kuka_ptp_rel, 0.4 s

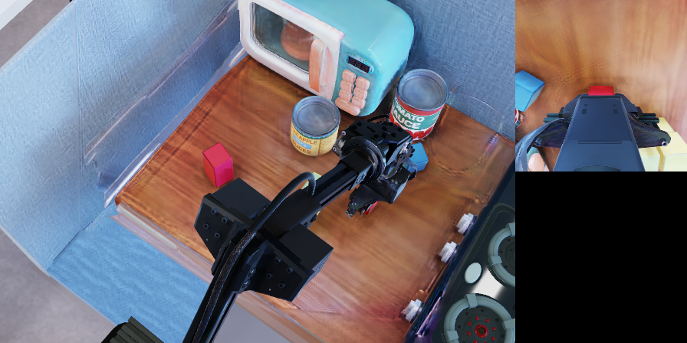R joints -2 33 0 2 56 89, 387 -10 20, -1 0 -100, -100 2 1, 29. Camera 6 -122 848, 35 27 -90, 62 -79 0

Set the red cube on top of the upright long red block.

PTP_REL {A1 1.41, A2 -7.81, A3 -1.36, A4 -0.10, A5 10.78, A6 2.59}
GRIP(0.0)
